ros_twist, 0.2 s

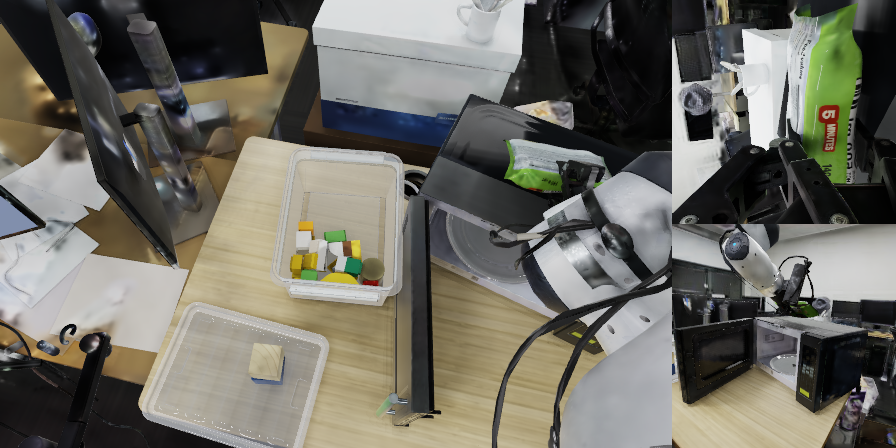R 715 -217 322, 90 10 -43, -42 -4 -90, 39. Camera 244 18 889, 46 13 -88, 27 -96 0

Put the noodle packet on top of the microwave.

twist: {linear: {x: 0.002, y: 0.000, z: -0.002}, angular: {x: 0.00, y: 0.00, z: 0.00}}
gripper: {position: 0.039}
